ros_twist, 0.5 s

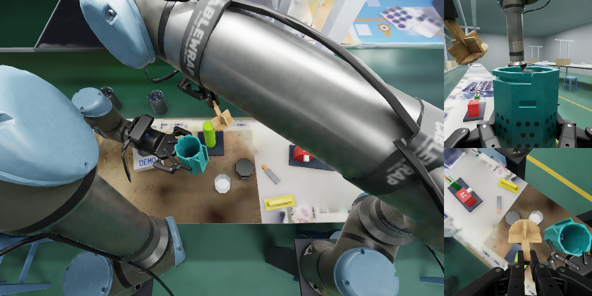R 387 33 335, -25 -20 -95, -62 78 0, 12. L 294 88 194, -37 -93 1, -93 37 0, 69. Camera 72 7 749, 41 1 -91, 0 -100 -1

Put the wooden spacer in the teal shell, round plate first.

right_twist: {linear: {x: -0.147, y: 0.107, z: 0.019}, angular: {x: 0.69, y: -0.86, z: -0.01}}
right_gripper: {position: 0.000}
left_twist: {linear: {x: 0.000, y: 0.000, z: 0.000}, angular: {x: 0.00, y: 0.00, z: 0.00}}
left_gripper: {position: 0.029}
